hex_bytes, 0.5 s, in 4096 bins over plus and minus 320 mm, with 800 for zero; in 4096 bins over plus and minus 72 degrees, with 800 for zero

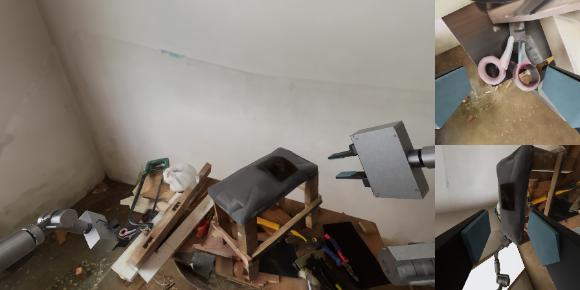R 320 347 414, -45 64 62, 38 77 -52, 44. L -386 773 480, 39 85 36, 68 -1 -73, 82. Base. Camera 793, 0 57 82, 100 -1 0

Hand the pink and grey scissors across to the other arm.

80080080080080080073480A81084C7FB8057FB09B800800800
